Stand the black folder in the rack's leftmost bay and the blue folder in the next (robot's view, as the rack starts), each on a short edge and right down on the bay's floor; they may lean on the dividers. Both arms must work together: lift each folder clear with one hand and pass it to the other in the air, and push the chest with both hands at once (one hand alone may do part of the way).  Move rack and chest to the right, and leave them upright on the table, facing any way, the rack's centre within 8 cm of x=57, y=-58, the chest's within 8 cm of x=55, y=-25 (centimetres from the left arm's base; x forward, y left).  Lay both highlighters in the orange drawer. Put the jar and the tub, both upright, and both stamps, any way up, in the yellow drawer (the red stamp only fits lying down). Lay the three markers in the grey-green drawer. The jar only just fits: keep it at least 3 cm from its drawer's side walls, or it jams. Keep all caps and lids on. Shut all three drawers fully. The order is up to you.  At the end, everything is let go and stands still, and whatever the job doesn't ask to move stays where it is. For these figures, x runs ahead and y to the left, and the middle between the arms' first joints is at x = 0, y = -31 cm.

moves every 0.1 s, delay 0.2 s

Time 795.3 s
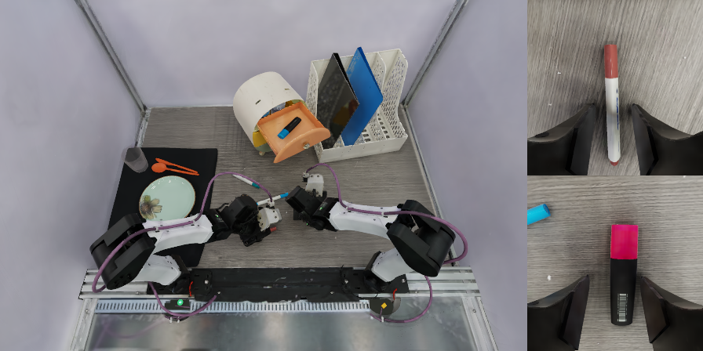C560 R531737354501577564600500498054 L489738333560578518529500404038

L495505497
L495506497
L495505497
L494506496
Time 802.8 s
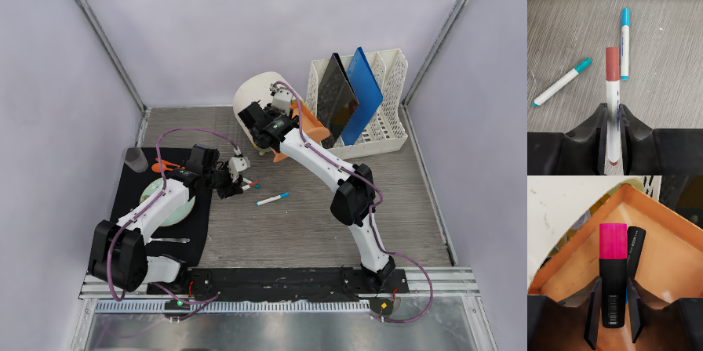C560 R510686411535542584593498462026 L476711363573563525534498406012

R503505496497499500512
R502499497
R502499497
R502498497
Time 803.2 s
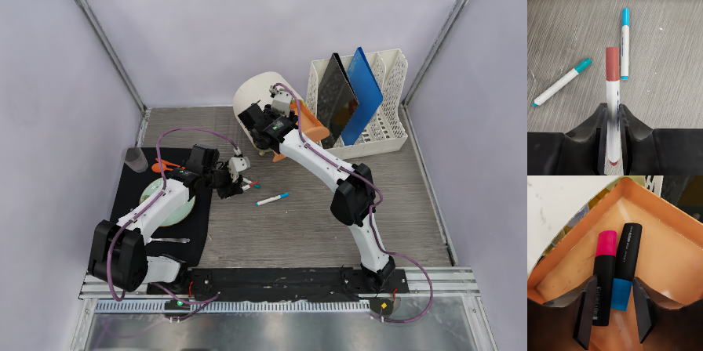C560 R510687411535543583593498462038 L476711363573563525534498406012

R502496498
R501480501501498503500
R500465503503495505500
R495440503507490510500
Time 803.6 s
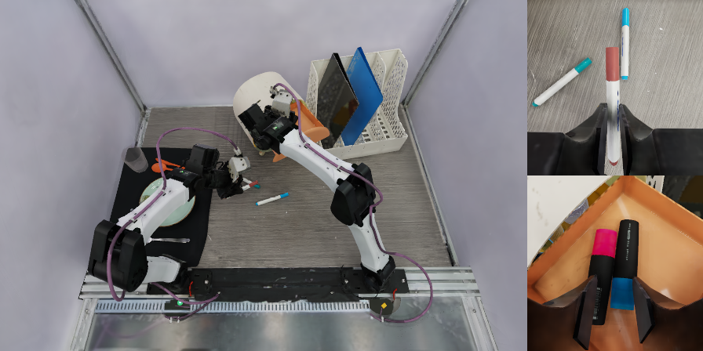C560 R511688410534545583593497463038 L476711363573563525534498406012

R490417502512486516500
R498409486515479520508
R507410472517473523508
R522433452516467523512
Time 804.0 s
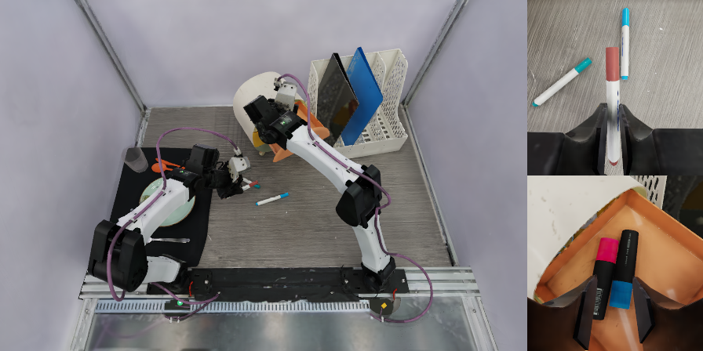C560 R511678410525546585595504470039 L476711363573563525534498406012

R525448444518464524506
R520475446519462526508
R513494451521461528500
R507532470516465524500
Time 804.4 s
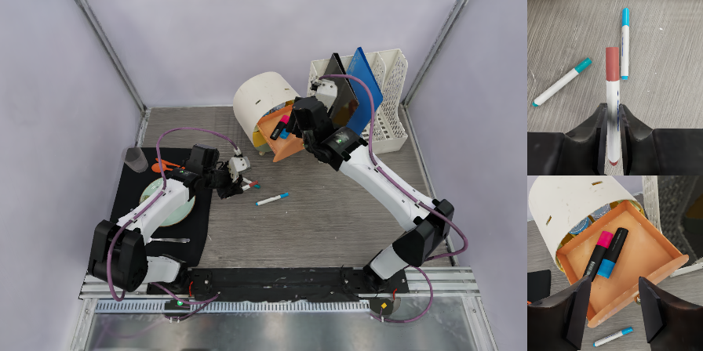C560 R524662392493539592596527496051 L476711363573563525534498406012

R503559484511470519500
R488543505511477513500
R476517519513482509500
R467487529514487507500
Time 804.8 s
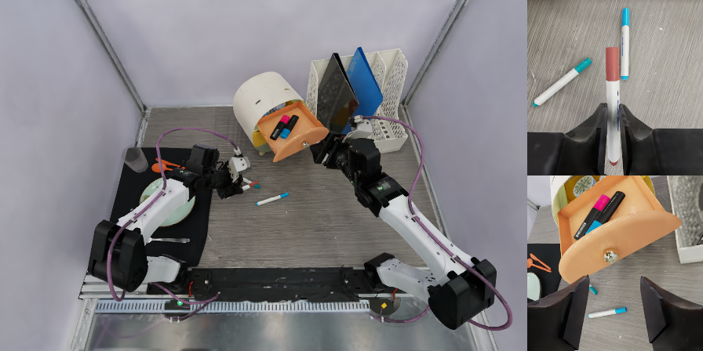C560 R537680379466530589587546517054 L476711363573563525534498406012

R469482535513491505500
R476492528508494502500
R481493523506495501500
R485484516508496501500
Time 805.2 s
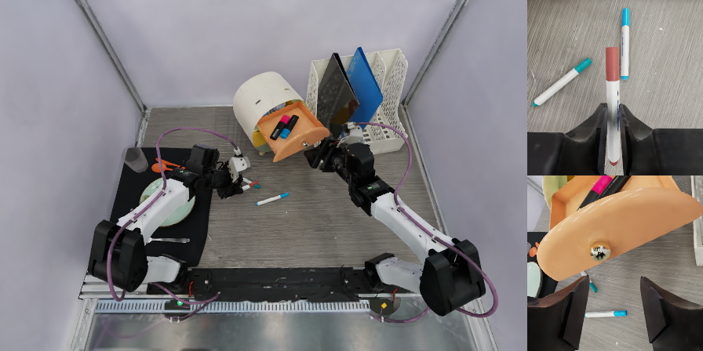C560 R532689385457528586583550525054 L476711363573563525534498406012

R487478513509496502500
R487476512509496502500
R488477512509497502500
R488479511509497502500
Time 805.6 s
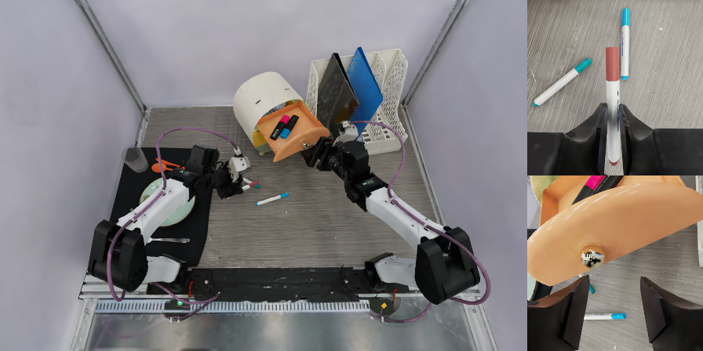C560 R531692387456530585583550525054 L476711363573563525534498406012

R489480511508497501500
R491482510507497501500
R493486506506498501500
R495491502504498501500
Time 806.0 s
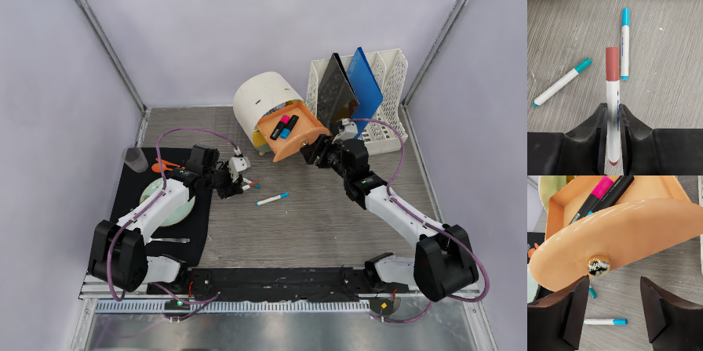C560 R530689389455527585582550528054 L476711363573563525534498406012

R497498499
R498502498
R499504498
R500504499
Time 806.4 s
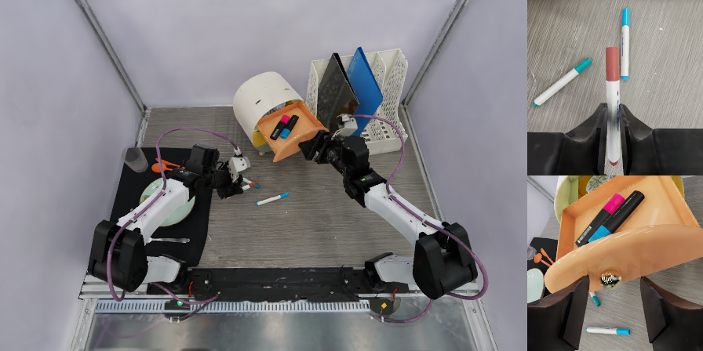C560 R528685390453521586581549532054 L476711363573563525534498406012

R501504499
R501504499
R501504499
R501504499
R501504499
R501504499
R492500512500501500500
R484497525501502500500
R477499536500502500500
R476495541500502500500
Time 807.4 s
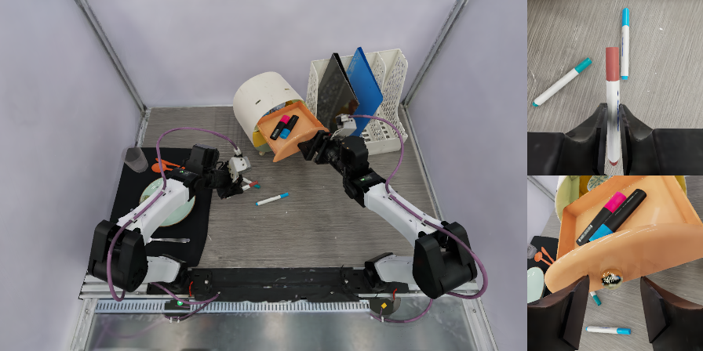C560 R527687391453523585581549532054 L476711363573563525534498406012

R479492543501503501500
R481491543501503501500
R481490544502503501500
R482490545502504501500
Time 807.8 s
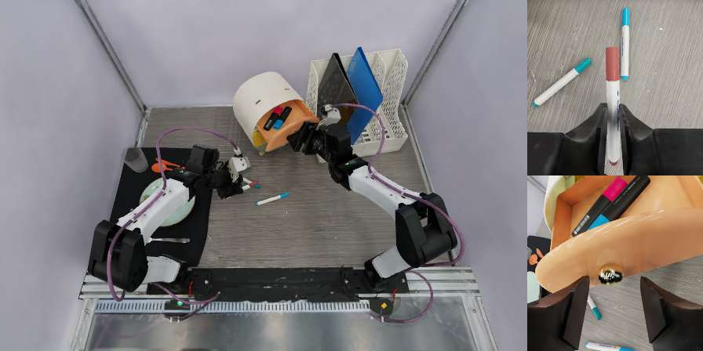C560 R519690402451527583581549532054 L476711363573563525534498406012

R484489541502504501500
R487489537503504501500
R492489527503504501500
R495489521503504501500
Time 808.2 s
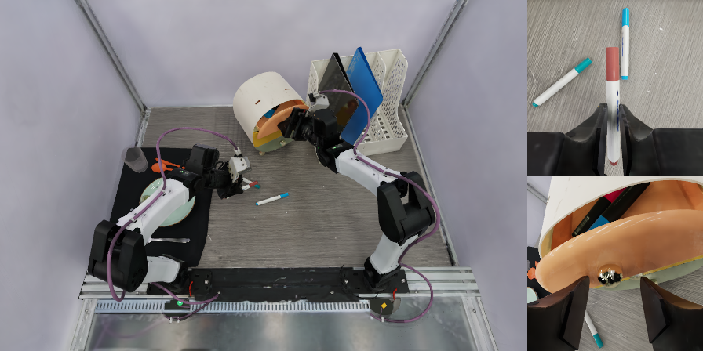C560 R512690415451526583581549532054 L476711363573563525534498406012

R498490515502503501500
R499490512502503501500
R501491509502503501500
R502491508502503501500
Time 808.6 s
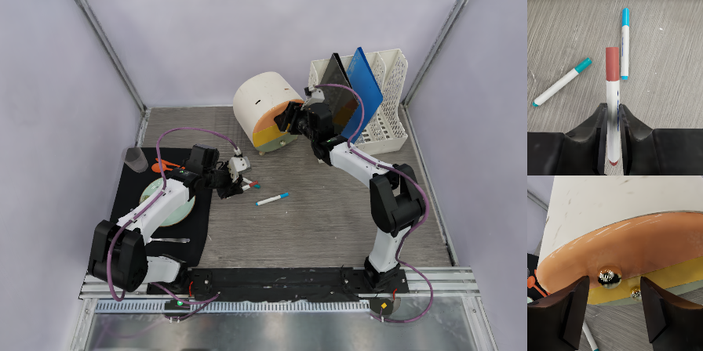C560 R510689420452525584581549532054 L476711363573563525534498406012

R502491507502503501500
R502491507502503501500
R502491507502503501500
R502491508502503501500
R502491507502503501500
R503492506502503501500
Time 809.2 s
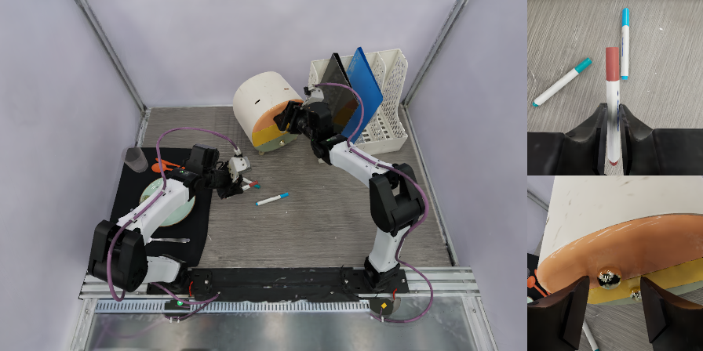C560 R509689421452525584581549532054 L476711363573563525534498406012

R504493505502503501500
R503494504502503501500
R503494503502502501500
R502495503
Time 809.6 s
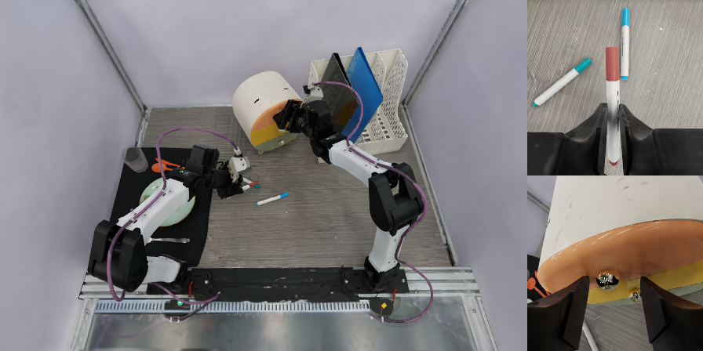C560 R509688422452525584581549532054 L476711363573563525534498406012

R502496502
R500496501
R500496501
R500497500
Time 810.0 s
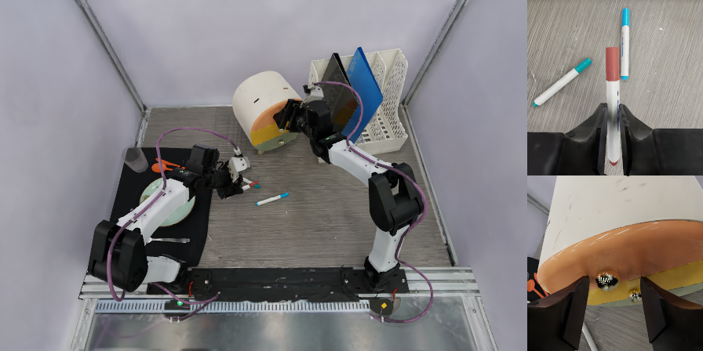C560 R509688422453524585582549531054 L476711363573563525534498406012

R500497500
R499498499
hold
hold
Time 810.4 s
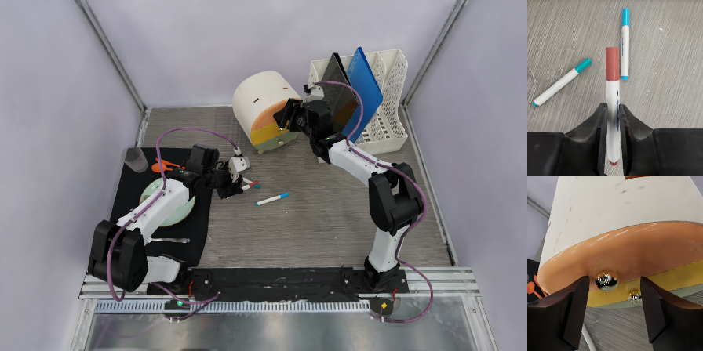C560 R510687422454523585582549531054 L476711363573563525534498406012

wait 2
R504494487502500502500
R509488476505501503500
R514496468505502503500
R517502464504503502500
R511522473503502502500
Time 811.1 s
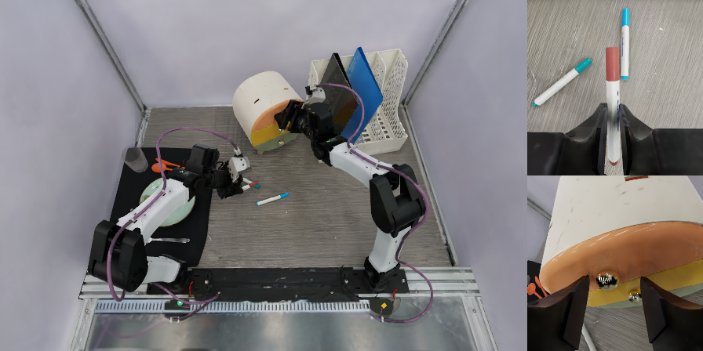C560 R511687420454520587581549531054 L476711363573563525534498406012

R504545482500501501500
R498573487497500499500
R495592488495499497500
R493595492492498495500
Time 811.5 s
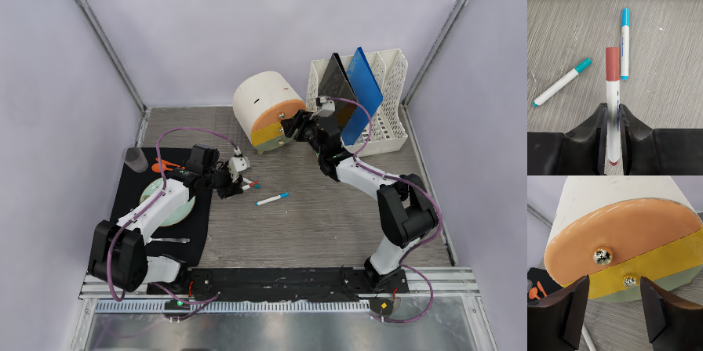C560 R516688414458512590581550531054 L476711363574563525534498406012

R493587494491498495500
R491565502492498495500
R490555507491498495500
R486540513493497496500
